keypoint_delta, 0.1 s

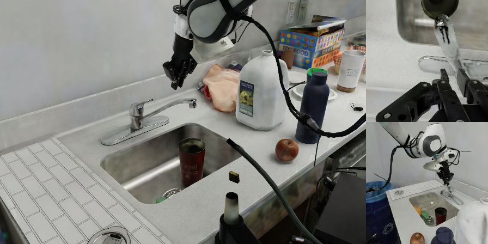R -17 365 920, -21 95 24, -70 3 -72, 19. Camera 550, 0 47 88, 100 0 0

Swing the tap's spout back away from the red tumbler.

R544498543506508482510507467
